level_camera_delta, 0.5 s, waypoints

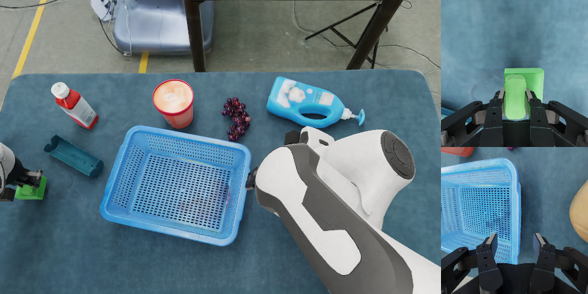R 70 666 175, -46 88 10, 86 47 -18, 50. L -538 760 220, -13 99 0, -99 -13 -2, 23. Camera 843, -3 92 38, 100 3 0

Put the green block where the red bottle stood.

R500500500500500500501 L498520506500499500477
